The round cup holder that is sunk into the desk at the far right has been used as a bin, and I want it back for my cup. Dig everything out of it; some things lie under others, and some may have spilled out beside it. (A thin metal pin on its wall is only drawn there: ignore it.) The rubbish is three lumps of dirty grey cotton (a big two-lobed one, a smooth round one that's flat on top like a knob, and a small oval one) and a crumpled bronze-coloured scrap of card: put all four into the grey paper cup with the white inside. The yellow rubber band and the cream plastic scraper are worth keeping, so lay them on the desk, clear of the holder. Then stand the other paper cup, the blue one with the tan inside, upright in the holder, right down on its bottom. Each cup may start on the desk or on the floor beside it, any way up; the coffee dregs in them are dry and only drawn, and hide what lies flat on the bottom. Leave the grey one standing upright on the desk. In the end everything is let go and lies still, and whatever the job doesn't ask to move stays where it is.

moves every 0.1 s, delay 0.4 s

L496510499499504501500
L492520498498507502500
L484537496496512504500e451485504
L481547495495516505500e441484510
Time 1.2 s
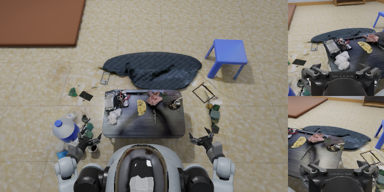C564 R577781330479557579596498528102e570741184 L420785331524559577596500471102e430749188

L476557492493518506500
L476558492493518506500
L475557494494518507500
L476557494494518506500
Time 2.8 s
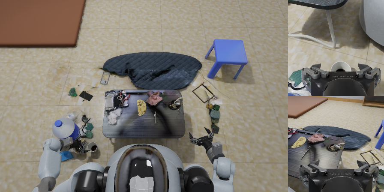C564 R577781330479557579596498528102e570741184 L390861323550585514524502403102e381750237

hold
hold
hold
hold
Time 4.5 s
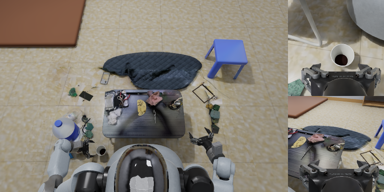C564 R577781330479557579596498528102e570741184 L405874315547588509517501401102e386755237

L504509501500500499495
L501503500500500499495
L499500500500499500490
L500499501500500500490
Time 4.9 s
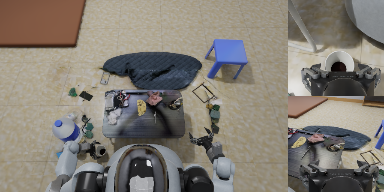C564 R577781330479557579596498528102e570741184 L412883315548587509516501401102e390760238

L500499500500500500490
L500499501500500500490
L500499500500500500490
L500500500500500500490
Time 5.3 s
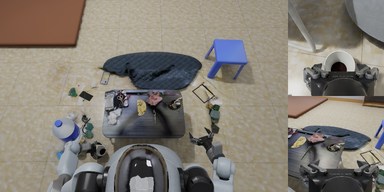C564 R577781330479557579596498528102e570741184 L412884315548587509517501401092e391761239

L499500500500500500490
L499500500500500500490
L499500500500500500490
L499500500500500500490
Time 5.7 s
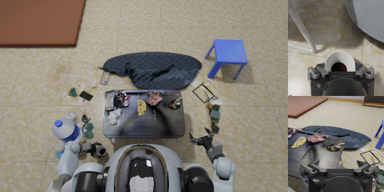C564 R577781330479557579596498528102e570741184 L413883315548587509516501401080e391761239

L499500500500500500495
L499500500500500500495
L500500500500500500495
L500500500500500500505
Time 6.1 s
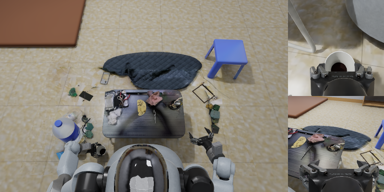C564 R577781330479557579596498528102e570741184 L413883315548587509516501401075e391761239

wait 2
L500489500
L500479500500501500500
L501462501500503500500
L502450501500503500500
L502442503501504500500
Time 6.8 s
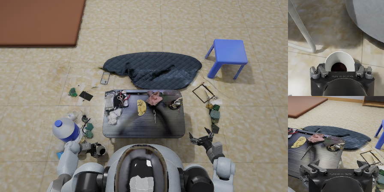C564 R577781330479557579596498528102e570741184 L413882315548587508517500401075e390759238

L503441502501504500500
L503441501502504500500
L503441500501504500500
L503441500501504500500
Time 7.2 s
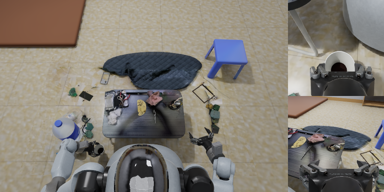C564 R577781330479557579596498528102e570741184 L412864315549587506514499401075e384752232

L502441502501504500500
L503441501501504500500e477458499
L504441502501504501500e476455501
L510444502500505501500
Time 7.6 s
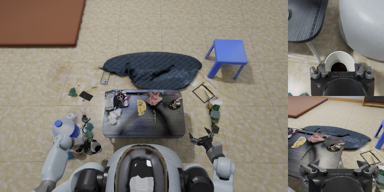C564 R577781330479557579596498528102e570741184 L412841315549587504509500400075e376740228

L517445504500506500500
L527451511501506500500e485470516
L535456515502505500500e481465527
L544470515501506501500
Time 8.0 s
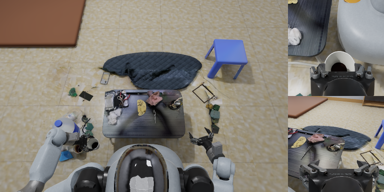C564 R577781330479557579596498528102e570741184 L414817315549587502504499400075e369725229

L550480517500506500500
L548490515500506500500
L529500508499504501500
L528507504497503503500
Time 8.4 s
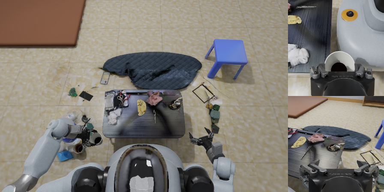C564 R577781330479557579596498528102e570741184 L427800322549587500499501400075e363709240

L544509510498503501500e523460578
L554508516500505501500
L555509515499505500500
L553509518499505500500
